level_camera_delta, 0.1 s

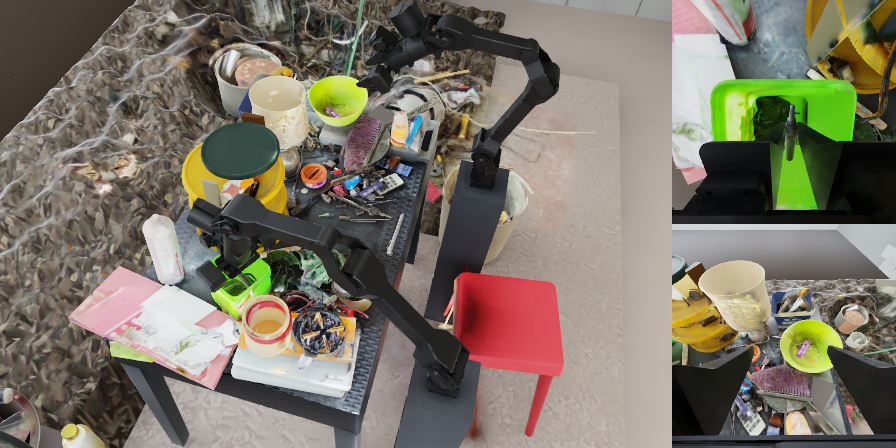R 74 870 1191, -74 63 23, 29 -1 96, 86. L -226 1065 720, -16 98 14, 68 1 73, 11. Camera 1157, 0 78 63, 100 0 0

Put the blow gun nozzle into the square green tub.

R500500500500500500500 L494531495498500495489
